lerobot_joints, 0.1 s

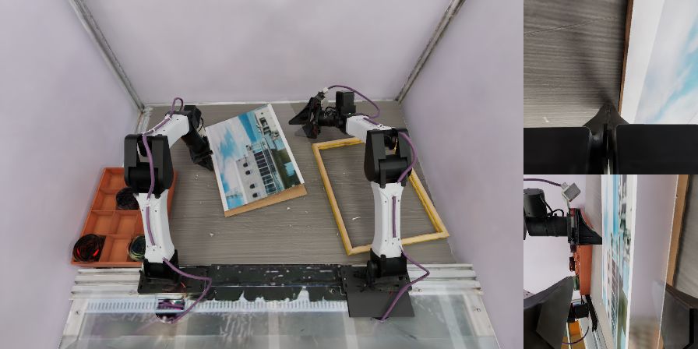R joints 5 140 104 -2 -62 43, 526 -96 99, 28 92 -28, 12 -33 -94, 75. L joints -5 131 99 -55 11 -22, 409 230 13, 4 -20 -98, 29 -94 20, 0. Camera -115 14 859, 50 2 -87, 0 -100 -2
{"right_j1.pos": 4.8, "right_j2.pos": 140.2, "right_j3.pos": 104.0, "right_j4.pos": -2.4, "right_j5.pos": -62.4, "right_j6.pos": 42.5, "right_grip.pos": 85, "left_j1.pos": -4.7, "left_j2.pos": 130.8, "left_j3.pos": 99.5, "left_j4.pos": -55.4, "left_j5.pos": 10.9, "left_j6.pos": -21.6, "left_grip.pos": 0}

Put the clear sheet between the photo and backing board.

{"right_j1.pos": 6.4, "right_j2.pos": 152.4, "right_j3.pos": 131.2, "right_j4.pos": -41.1, "right_j5.pos": -64.1, "right_j6.pos": 20.6, "right_grip.pos": 97, "left_j1.pos": -4.8, "left_j2.pos": 131.0, "left_j3.pos": 99.4, "left_j4.pos": -55.4, "left_j5.pos": 10.6, "left_j6.pos": -21.1, "left_grip.pos": 0}
